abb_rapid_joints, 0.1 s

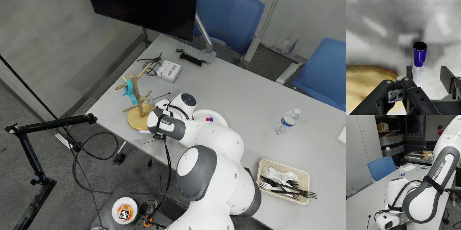R joints -24 52 46 -115 -18 147 -88, 504 294 27, -21 38 -90, -90 -43 3, 45. Camera 120 -36 1068, 43 26 -87, 51 -86 0
MoveAbsJ [-24.2,51.9,46.1,-115.1,-18.3,146.5,-88.1], vmax, fine, tool0;
g_MoveTo 44.9;

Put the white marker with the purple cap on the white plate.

MoveAbsJ [-23.5,54.1,45.8,-113.5,-18.3,147.6,-88.5], vmax, fine, tool0;
g_MoveTo 44.8;
